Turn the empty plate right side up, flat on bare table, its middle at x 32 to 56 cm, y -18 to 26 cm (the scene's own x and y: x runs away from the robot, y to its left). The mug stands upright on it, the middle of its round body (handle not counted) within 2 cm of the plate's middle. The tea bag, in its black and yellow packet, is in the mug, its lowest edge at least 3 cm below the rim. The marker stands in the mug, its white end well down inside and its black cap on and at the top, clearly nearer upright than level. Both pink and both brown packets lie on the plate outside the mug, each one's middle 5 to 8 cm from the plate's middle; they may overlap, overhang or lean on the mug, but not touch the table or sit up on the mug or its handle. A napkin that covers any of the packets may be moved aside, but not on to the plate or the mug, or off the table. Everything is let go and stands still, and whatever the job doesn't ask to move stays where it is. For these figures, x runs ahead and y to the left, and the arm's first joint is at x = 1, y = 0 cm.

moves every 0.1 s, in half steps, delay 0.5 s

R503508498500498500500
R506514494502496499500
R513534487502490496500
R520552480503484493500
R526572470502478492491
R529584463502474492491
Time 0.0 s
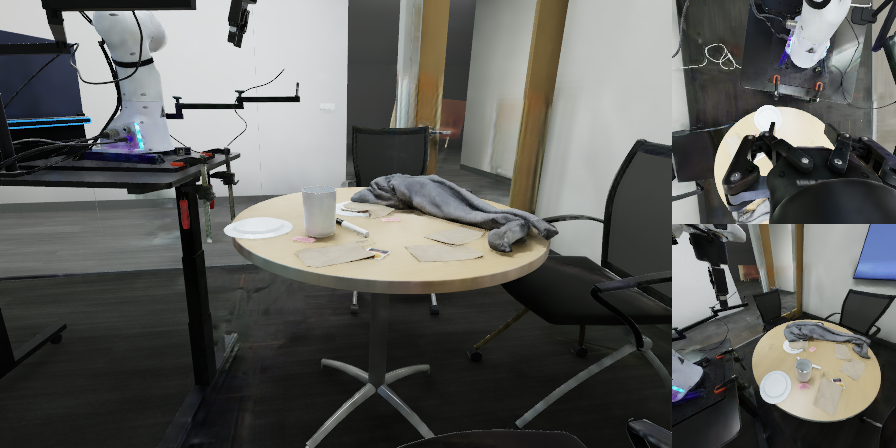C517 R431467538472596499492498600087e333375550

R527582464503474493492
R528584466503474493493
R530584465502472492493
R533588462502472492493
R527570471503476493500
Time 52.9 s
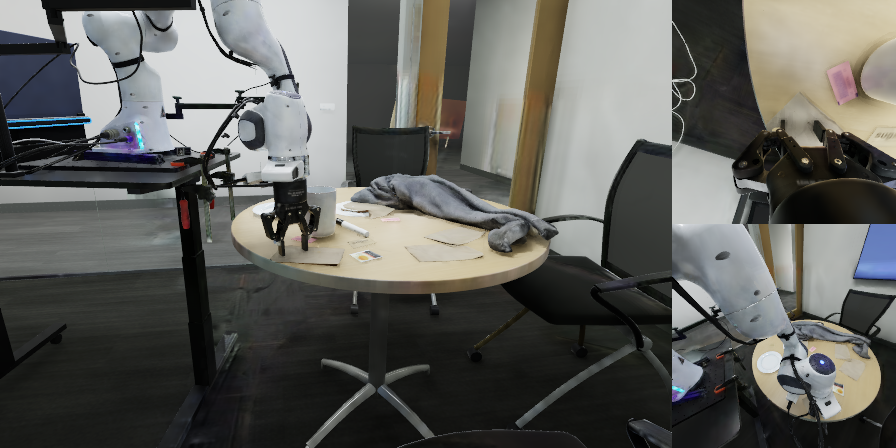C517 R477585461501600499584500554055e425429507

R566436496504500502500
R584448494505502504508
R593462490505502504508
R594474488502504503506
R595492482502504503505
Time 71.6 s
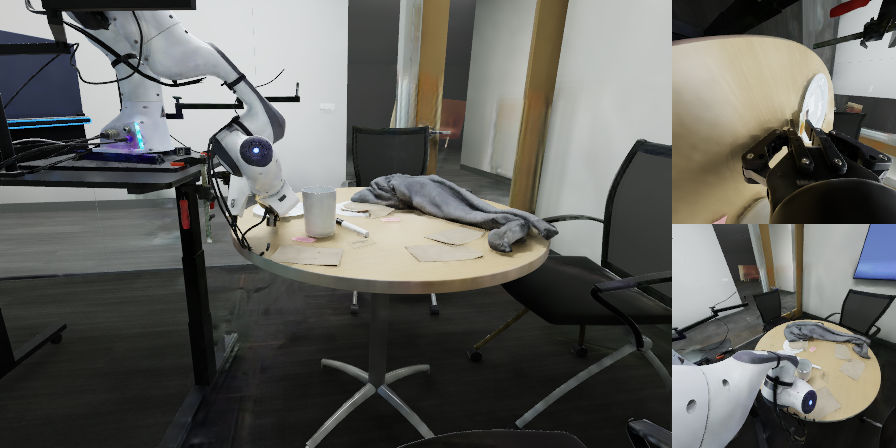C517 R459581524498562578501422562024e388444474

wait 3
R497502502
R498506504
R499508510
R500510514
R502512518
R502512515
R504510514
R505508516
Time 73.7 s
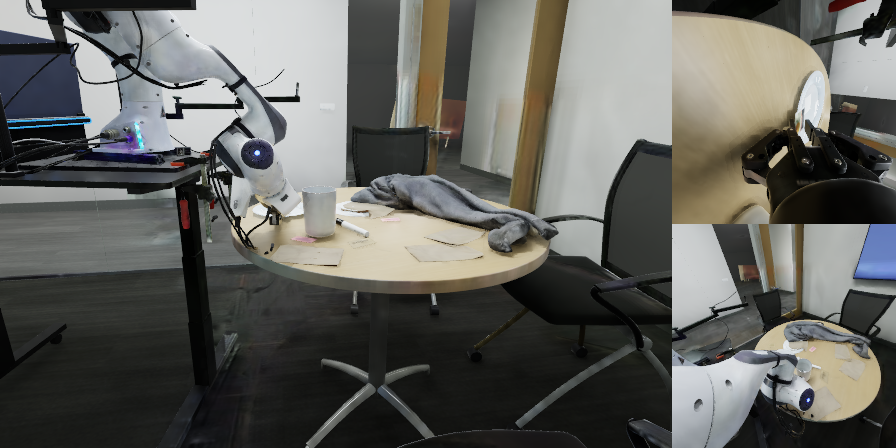C517 R459581528499561579499421561023e388446474

R498502497498500501495
R498502497
R498502497
R498502497
R498502497
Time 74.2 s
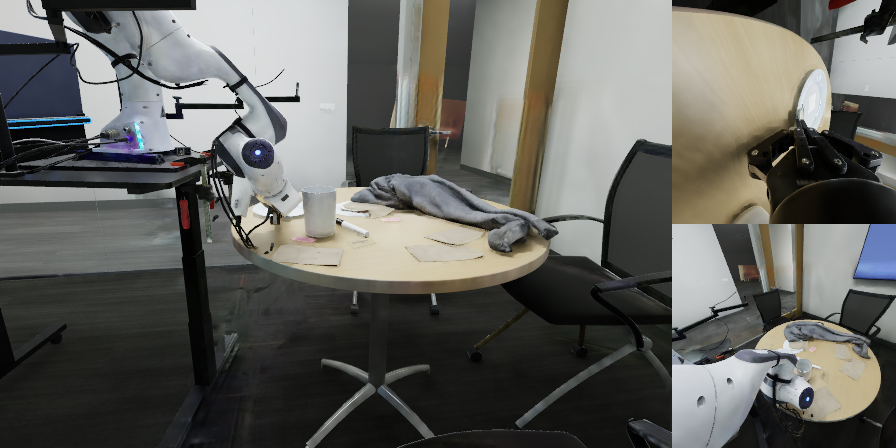C517 R460581528499561579500421561005e389446475

R498502497
R498502497
R498502497
R498502497
R498502497
R498502497
R498502497
R498502497
R498502497
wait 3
R498498501
R498494501
R498480504
R498468504
R500446507497496499495
R503426508496496498495
R510406505490492495496
R516394499483488492500
R519384488475482490500
R520380480467478490500
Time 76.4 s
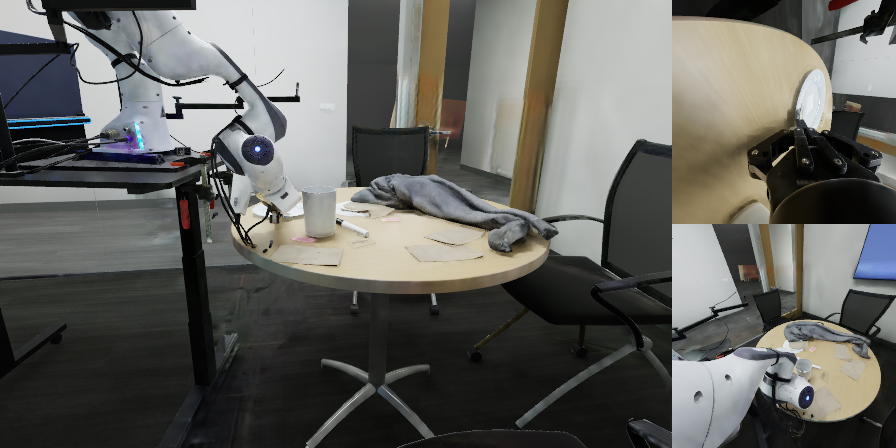C517 R459580527499563578500422563004e389442475

R521380470459472488500
R521382466456470487498
R521386463452468488498
R520388461452468488498e503364598
R523398457450468489498
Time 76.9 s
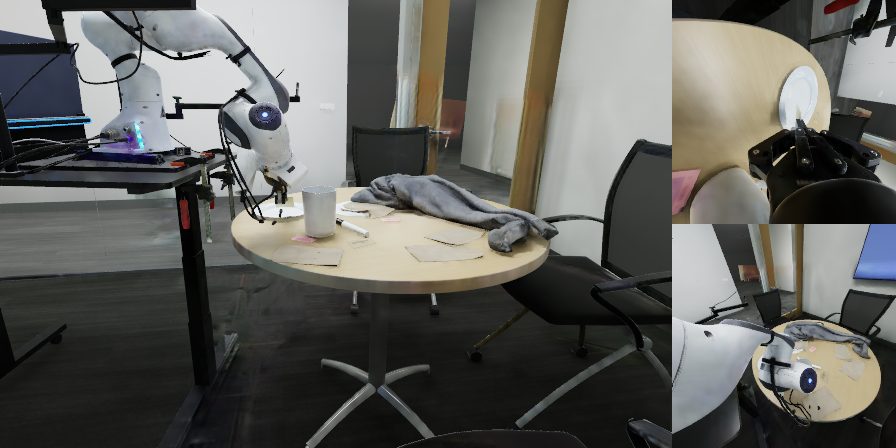C517 R464567525498571571494429570001e390429479

R525406453450468489498
R531422447450468489498
R536438444452470488498
R538458440453472490498
R536476441459474491498
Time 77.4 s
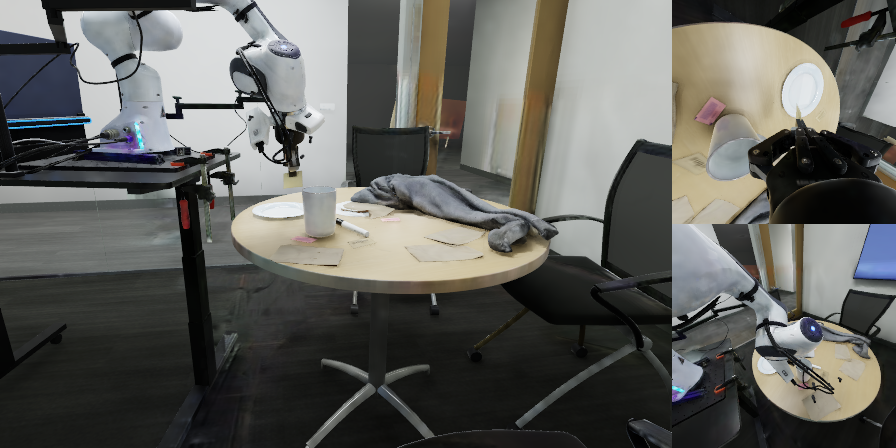C517 R472548518496587548475452584001e391407491

R528488451468480494498
R527498457473484496498
R525502461479486497498
R522506464482488497498
R520508471485490498498
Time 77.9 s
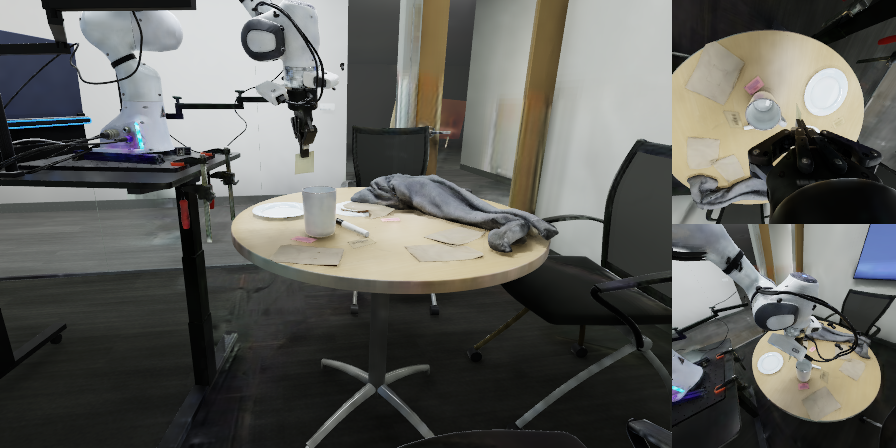C517 R482535507499599515454486588001e394394506

R513508480488494500498
R508510483491494501498
R506510484492494503498
R507512481492494503498
R508514483491496501498
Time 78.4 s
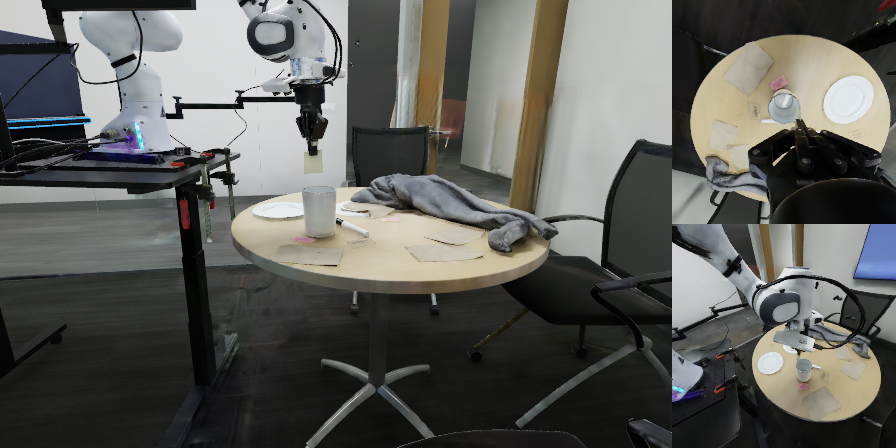C517 R487534501503600501447501585001e397392511

R506518487494496502498
R504520491
R500520493
R498518494
R497518495
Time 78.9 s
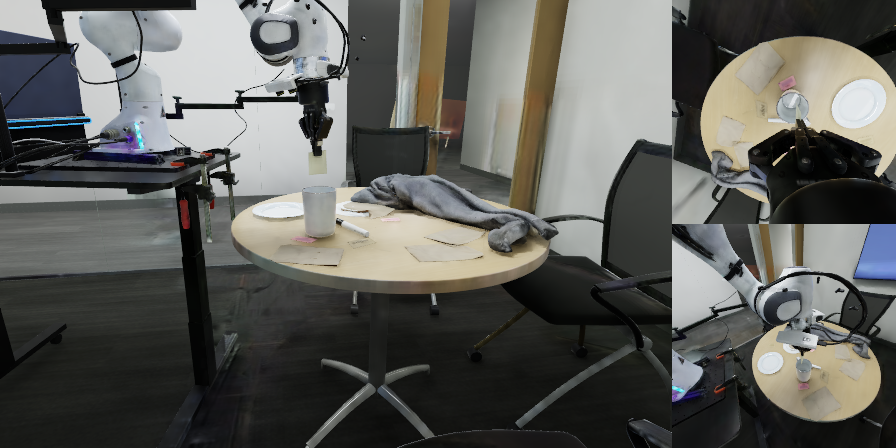C517 R489534498505600495444507582001e399392512

R498520497
R498520497
R499518498
R499516498
R498510497
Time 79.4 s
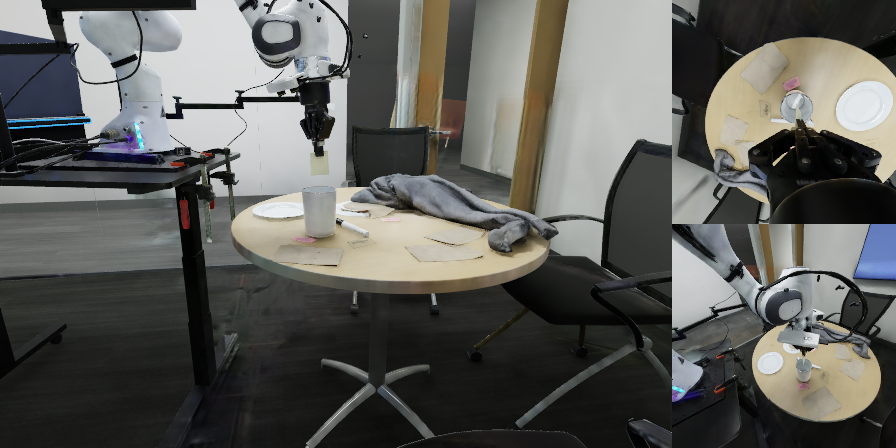C517 R490534497506600492443510581001e400393512

R496504498
hold
R499494503
R500494504
R499494503
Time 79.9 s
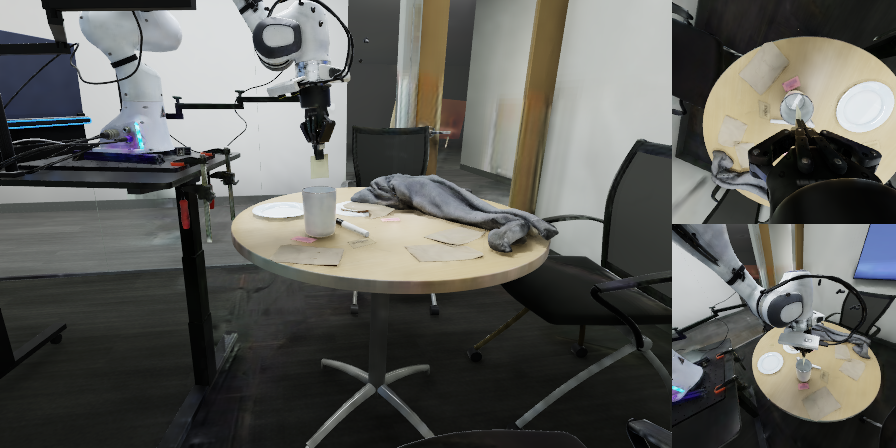C517 R490536496505600492442509581001e401394511

R497496502
R496498500
R496498500
R496498500
R496498500
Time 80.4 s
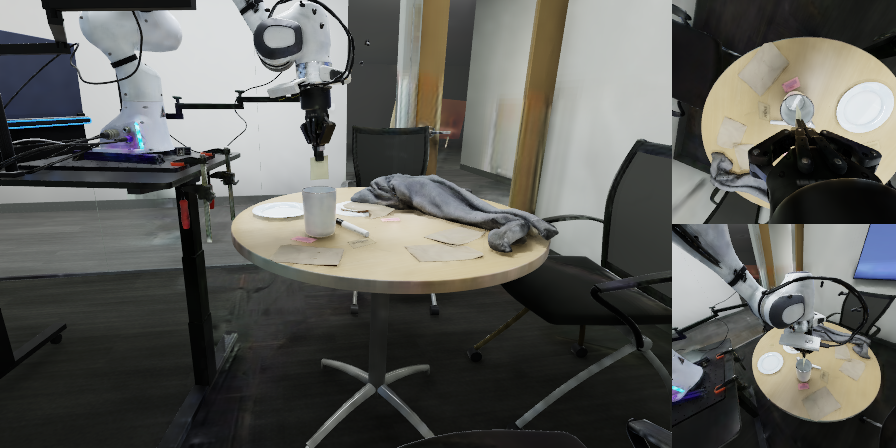C517 R490537496504600493443508581001e401395510

R496498500
R496498500
R496498500
R496498500
R496498500
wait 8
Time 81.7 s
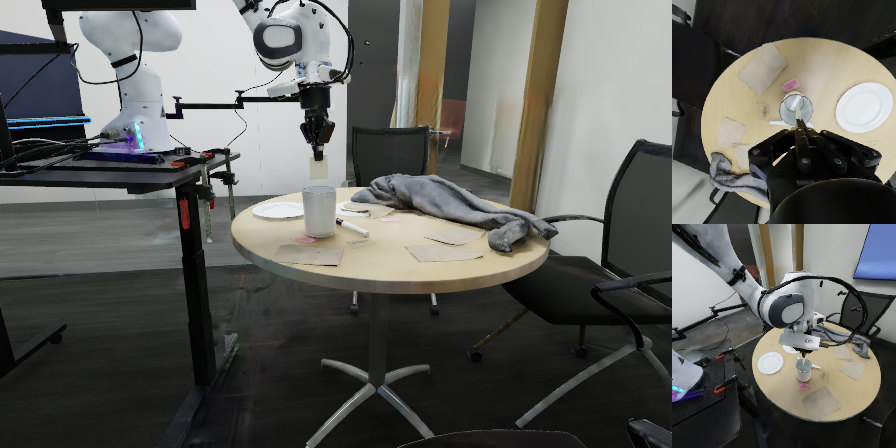C517 R490537496504600493442508581001e401395510

R502506499
R500510500
R500526500
R500540500
R504566502
R509590504
R513580506
R518582505
R520578502
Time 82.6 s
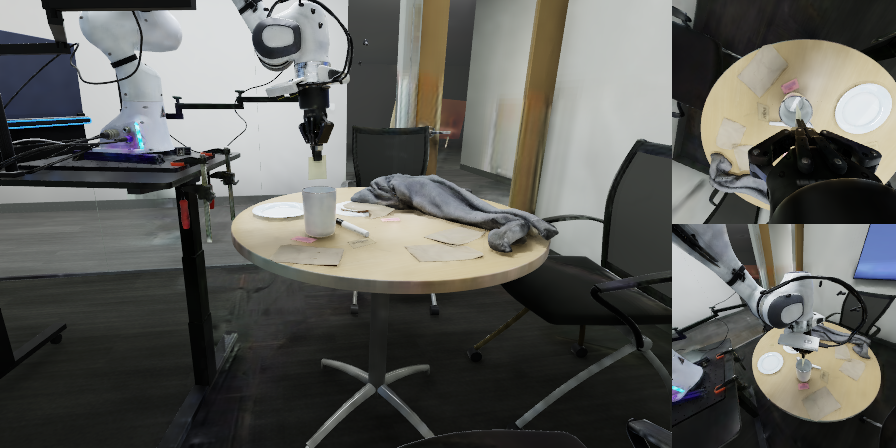C517 R489537496503600492443508581001e401395510

R519580500
R518570498
R518564498
R517556496
R517550496
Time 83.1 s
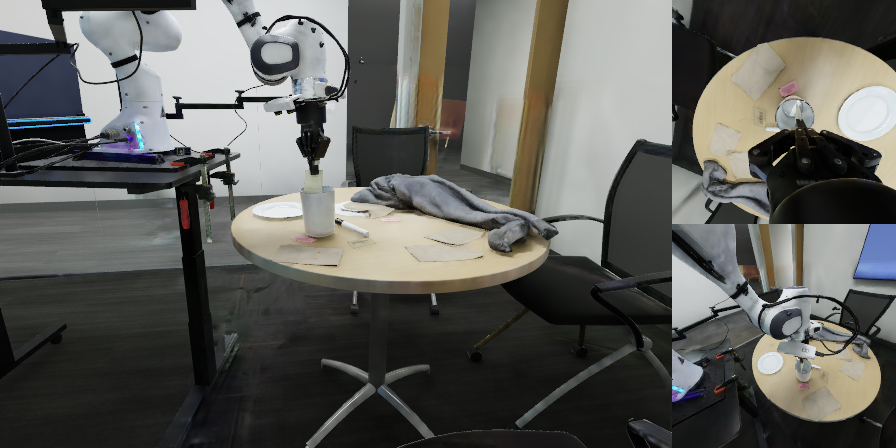C517 R487546496503600492443508581001e405399508

R517546496
R515544498
R515538498
R515538498
R515538498
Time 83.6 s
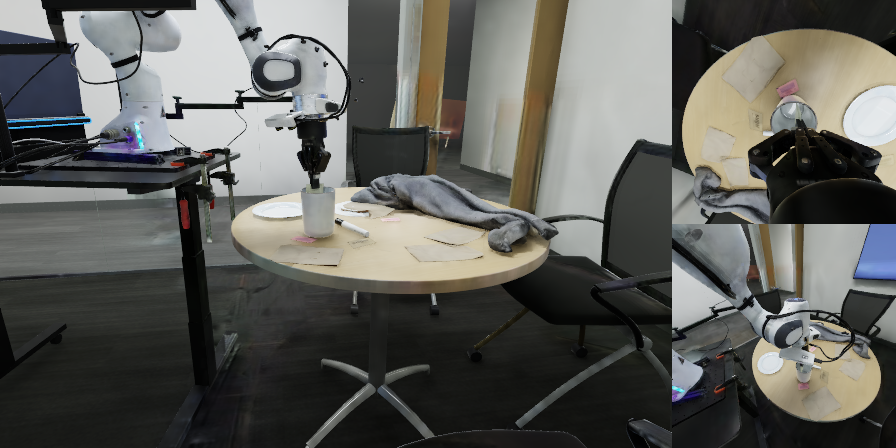C517 R487555497503600493443508582001e409405506

R515534498
R515532498
R513528499
R513524499499498498514
R513522499499498498509
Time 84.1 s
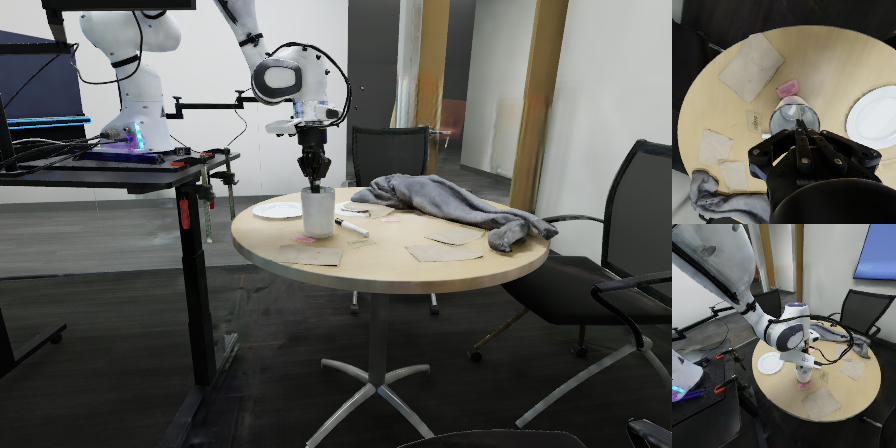C517 R488559497503600493443508582001e411407506

R513522499499500498508
R514520500
R511516502
R508510502
R504502500
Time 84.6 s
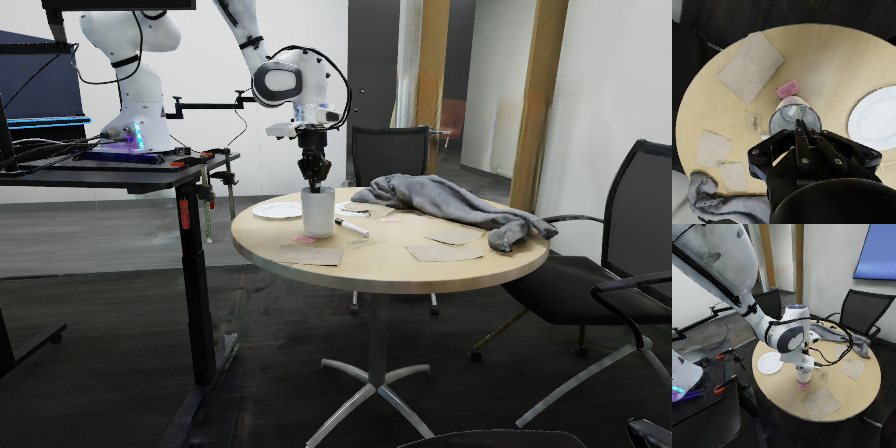C517 R488560496503600493443508582007e412409505

hold
R499494498
R497494499
R496496500
R496496500
